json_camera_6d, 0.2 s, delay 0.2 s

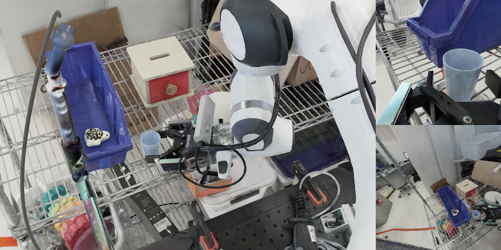R -93 56 1088, -96 9 28, 13 -72 68, 77. Camera 856, 0 -69 -73
{"arm": {"position": [-0.093, 0.056, 1.088], "rotation": [-0.263, -0.690, -0.674, 0.128, -0.718, 0.685], "gripper": 0.077}}

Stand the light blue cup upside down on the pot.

{"arm": {"position": [-0.094, 0.057, 1.089], "rotation": [-0.270, -0.691, -0.670, 0.129, -0.716, 0.686], "gripper": 0.076}}
